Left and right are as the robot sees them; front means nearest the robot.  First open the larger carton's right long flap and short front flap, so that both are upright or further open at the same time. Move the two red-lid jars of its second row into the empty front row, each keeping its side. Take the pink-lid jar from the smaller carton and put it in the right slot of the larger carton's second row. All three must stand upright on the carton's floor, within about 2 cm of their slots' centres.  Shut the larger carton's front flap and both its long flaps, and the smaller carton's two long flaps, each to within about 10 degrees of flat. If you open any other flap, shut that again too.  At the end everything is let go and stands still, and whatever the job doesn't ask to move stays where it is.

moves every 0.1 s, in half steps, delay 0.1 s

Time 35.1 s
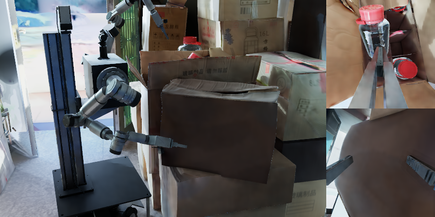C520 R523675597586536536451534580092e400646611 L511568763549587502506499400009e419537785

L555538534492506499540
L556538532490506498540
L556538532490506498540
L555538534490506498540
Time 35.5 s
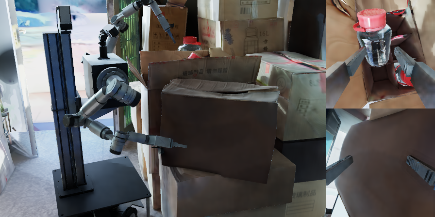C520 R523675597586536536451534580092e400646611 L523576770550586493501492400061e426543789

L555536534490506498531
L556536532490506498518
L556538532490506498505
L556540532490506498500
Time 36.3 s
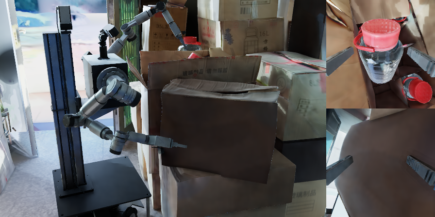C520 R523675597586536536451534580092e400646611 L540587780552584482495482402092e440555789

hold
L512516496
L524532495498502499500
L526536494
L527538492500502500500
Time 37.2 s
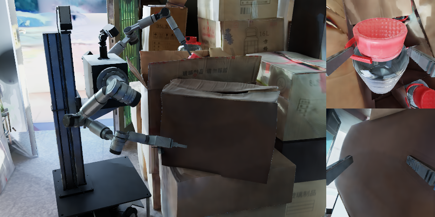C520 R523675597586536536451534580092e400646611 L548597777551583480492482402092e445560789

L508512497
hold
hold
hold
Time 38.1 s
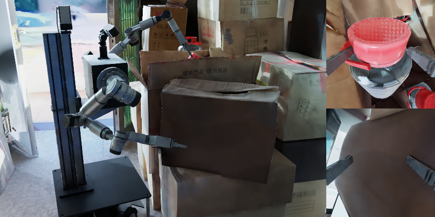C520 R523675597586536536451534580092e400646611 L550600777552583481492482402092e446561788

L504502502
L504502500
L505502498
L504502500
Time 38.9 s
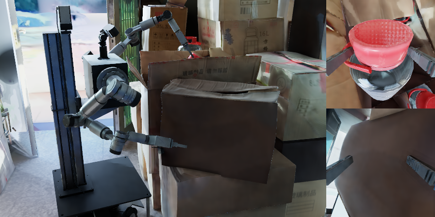C520 R523675597586536536451534580092e400646611 L551600777553583481492482402092e447562788

hold
hold
hold
hold
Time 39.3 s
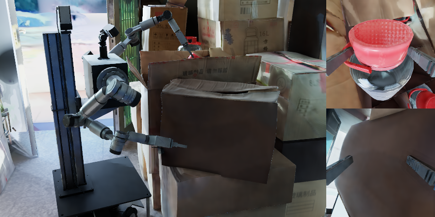C520 R523675597586536536451534580092e400646611 L551600777552583481492482402092e447562788

L502500501500500500460
L503502499500500500460
L501502498500500500460
L502500501500500500460
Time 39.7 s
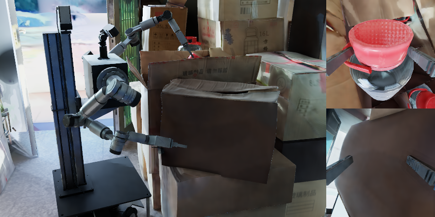C520 R523675597586536536451534580092e400646611 L552600777552583481492482402092e447562787

L501500503500500500460
hold
hold
L496500498499500497490
L493502497500498494490
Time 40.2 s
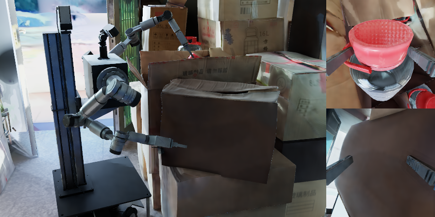C520 R523675597586536536451534580092e400646611 L552600776553582481492482402091e445561790

L486502498501498492490
L480502501502500490490
L479504498503502488490
L480506496503502488460
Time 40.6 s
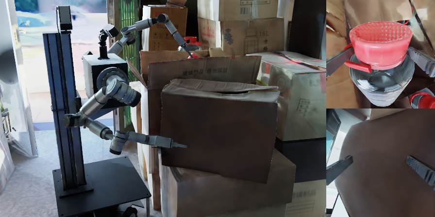C520 R523675597586536536451534580092e400646611 L549600776561577482492484402087e436560799

L478510495502500490460
L477510497502500490460
L478512495501500492460
L483514495500498494460
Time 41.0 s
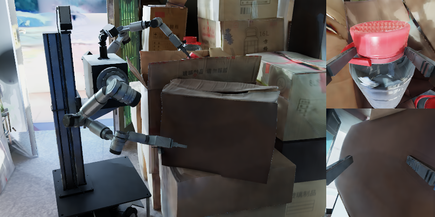C520 R523675597586536536451534580092e400646611 L546599775570570484489488401080e428560806

L488512497500498500460
L492510499498498504460
L493510497496498505460
L500500500500500500460
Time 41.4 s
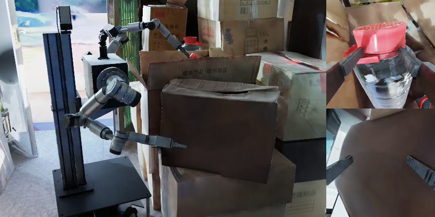C520 R523675597586536536451534580092e400646611 L546599775570569484487490401057e426560808

L500500500500500500460
L496518494497500507460
L504500502
L498502499
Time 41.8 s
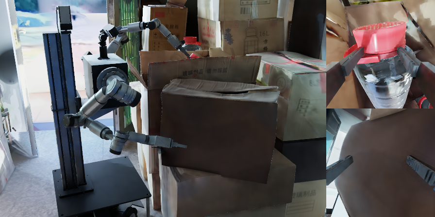C520 R523675597586536536451534580092e400646611 L546600775570570483487490401057e426560808

L497500501
L499500502
L500500500
hold
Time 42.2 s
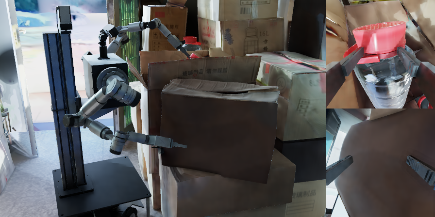C520 R523675597586536536451534580092e400646611 L546600775569570483487490401056e426560807

hold
hold
L499494502499498502515
L498488504499498502515
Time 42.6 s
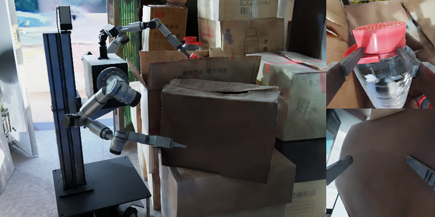C520 R523675597586536536451534580092e400646611 L546599775568571483487489401064e428560806

L498482504498500510533
L500476504498500516523
L501480503497498518512
L499484502497498518500
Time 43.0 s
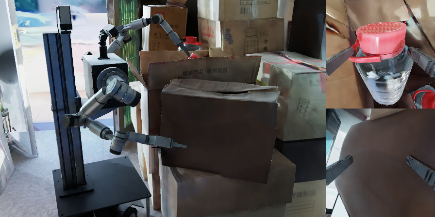C520 R523675597586536536451534580092e400646611 L545596776561578483490486401092e433558799

L497486501496498520500
L496488498495498522500
L498492499497498512500
L500500496
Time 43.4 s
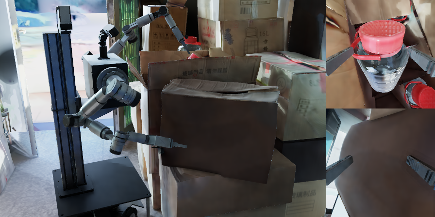C520 R523675597586536536451534580092e400646611 L545593776550584482493483402092e442557789

hold
hold
hold
L509508493505490498500
L517516485510478496500
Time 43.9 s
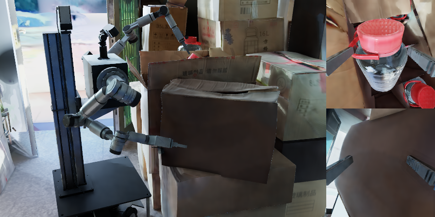C520 R523675597586536536451534580092e400646611 L546596775551585487499485401092e442556788

L518516488513478495500
L519516486511480494500
L515518489506490496500
L512518496
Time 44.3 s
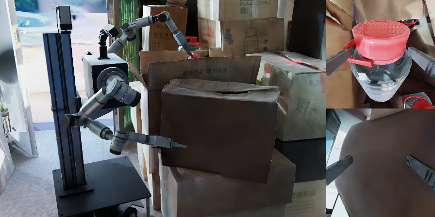C520 R523675597586536536451534580092e400646611 L549599772555584498509491401092e441554787

L508512501
L502504501
hold
hold
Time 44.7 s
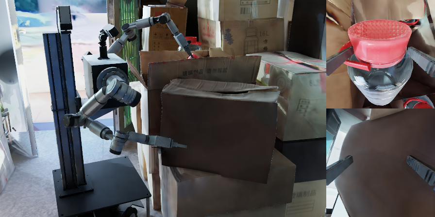C520 R523675597586536536451534580092e400646611 L550601773555584498510491401092e441554787

L502500501501498498500
L504502500
L504502500
L503502499502498501500
L503502499
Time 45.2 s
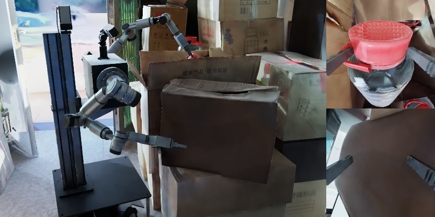C520 R523675597586536536451534580092e400646611 L551601773555583500511492401092e441554787

L503504499
L503502499
L500500500
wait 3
L503500499500500500460
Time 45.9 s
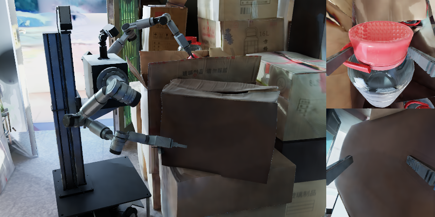C520 R523675597586536536451534580092e400646611 L551601773555583500511492401092e442554786

L504502500500500500460
L502502501500500500460
L500502500500500500460
L500502500500500500460
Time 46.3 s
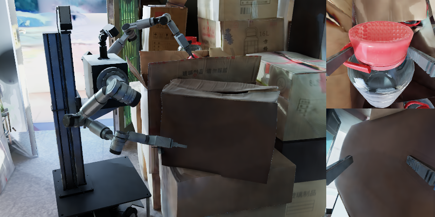C520 R523675597586536536451534580092e400646611 L551601773555583500511492401091e442554785

hold
L506494500
L510488502500502500490
L511486500
L513484501
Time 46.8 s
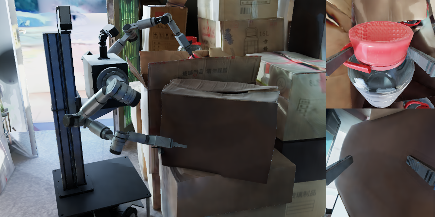C520 R523675597586536536451534580092e400646611 L552601773554584499511492401091e444555784

L506486500502500496490
L499484497501500492490
L487488499501500487490
L477494497504500484490
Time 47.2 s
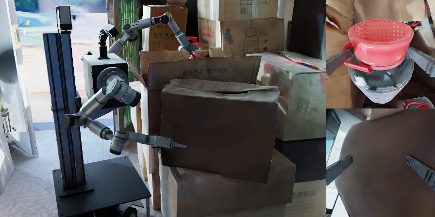C520 R523675597586536536451534580092e400646611 L551600772559581500509493401091e439553788

L466502494505500483490
L463506495504500480490
L462516493503500482490
L462522493502500484490
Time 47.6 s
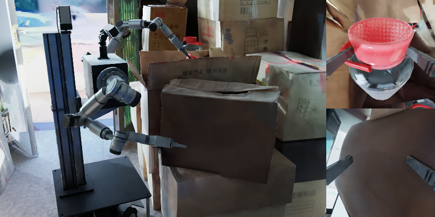C520 R523675597586536536451534580092e400646611 L543602770569572502509495401091e427550797

L469522496503500488490
L477518497503500493490
L487508499
hold
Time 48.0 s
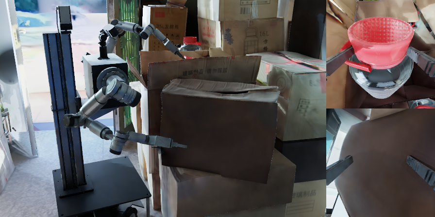C520 R523675597586536536451534580092e400646611 L539604769573568503508496400090e421549801

hold
hold
L493504497501502498490
L486510496
L478518495
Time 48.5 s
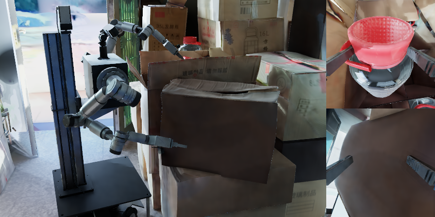C520 R523675597586536536451534580092e400646611 L538606769573568503507496400090e420549802

L474524494503500499490
L477530493
L477532493
L479534493
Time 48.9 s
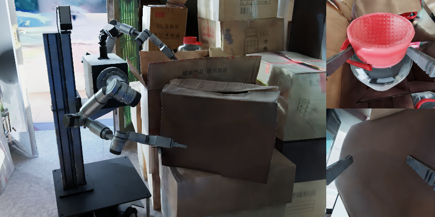C520 R523675597586536536451534580092e400646611 L532614768572569504508497400090e418550804

L483534493502502501490
L487534495
L487536495
L489536495
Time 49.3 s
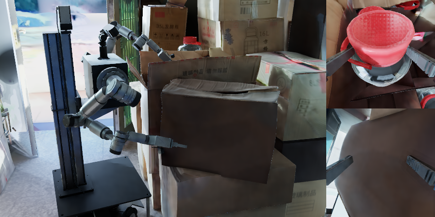C520 R523675597586536536451534580092e400646611 L528623767572569504507498400088e418554807

L489538495
L481544494503500499490
L474550496
L478542495
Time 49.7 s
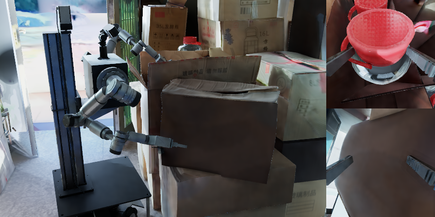C520 R523675597586536536451534580092e400646611 L523634766572569505507499400088e420559810

L486532496
L486522496
L483516495503500499490
L481512494
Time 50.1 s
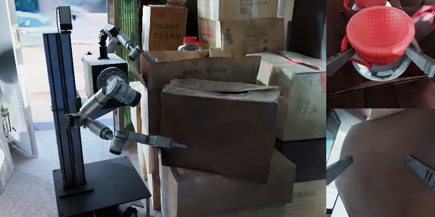C520 R523675597586536536451534580092e400646611 L520638764572569505507500400087e421563813

L482510497
L490506498
hold
hold
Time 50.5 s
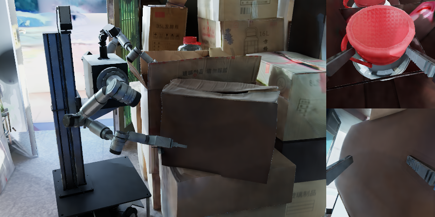C520 R523675597586536536451534580092e400646611 L518639764573568505507500400087e421563813

hold
L501498498502496501490
L499498497502490501490
L500500494501482503490
L502500490500474504490
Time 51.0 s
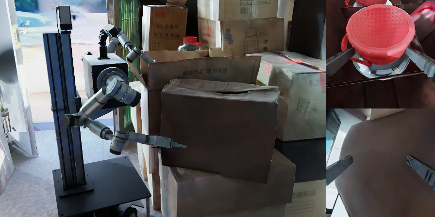C520 R523675597586536536451534580092e400646611 L518639763572569511514501401086e425561809

L503500488498470504490
L501500487498468504490
L501500487500470504490
L503502488500470504490
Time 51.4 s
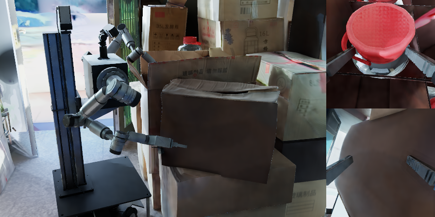C520 R523675597586536536451534580092e400646611 L519639761565571526536500407085e434555797

L503500493499480502490
L500500496500488500490
L498500499502494501514
L498500499500498500509
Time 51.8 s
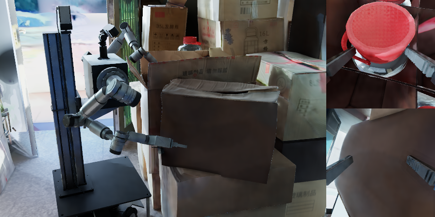C520 R523675597586536536451534580092e400646611 L519639760562572532546500411086e438552789

L500498500500500500506
hold
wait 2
L492488494
L482478491
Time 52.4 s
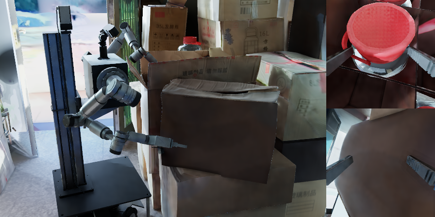C520 R523675597586536536451534580092e400646611 L518637759562572532547500412093e436551790

L485472500500512506500
L489470506498524514500
L491470511495530517500
L491470516494534519500
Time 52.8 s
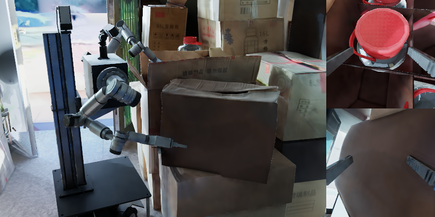C520 R523675597586536536451534580092e400646611 L516632761559577523531504405093e429551796

L490468520494536519500
L491468518492536520500
L489470515492534520500
L489472515493534521500
